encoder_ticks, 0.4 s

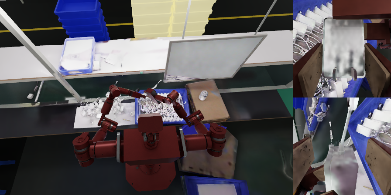R joints 142 -92 -121 -92 28 83 86, 490 -8 242, 61 52 -61, -36 -50 -79, 50. L joints 36 100 -62 -76 -58 87 -13, 469 27 241, 4 -79 -61, -61 -50 61, 35. Camera -169 23 1401, 47 -2 -88, -7 -100 -1
3667,999,675,1004,2371,2992,3021,50,2460,3191,1337,1188,1392,3043,1904,35

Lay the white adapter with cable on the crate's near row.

3667,999,676,1004,2371,2992,3019,10,2462,3191,1339,1185,1395,3043,1901,0
